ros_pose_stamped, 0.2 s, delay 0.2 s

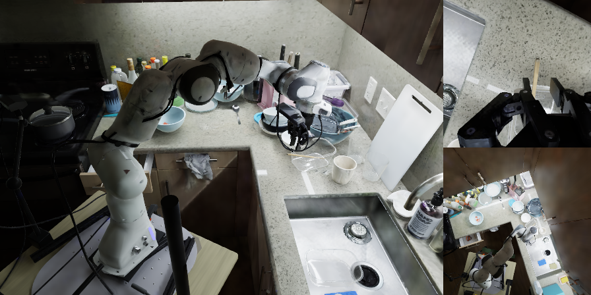R 559 -398 153, -11 8 -99, 59 81 0, 33. Camera -475 -581 919, 71 35 -61, 45 -89 0
pose: {position: {x: 0.5586, y: -0.3983, z: 0.1533}, orientation: {x: -0.311, y: -0.948, z: -0.022, w: 0.065}}
gripper: {position: 0.0327}

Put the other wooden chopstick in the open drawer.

pose: {position: {x: 0.5575, y: -0.3974, z: 0.1371}, orientation: {x: -0.312, y: -0.948, z: -0.019, w: 0.065}}
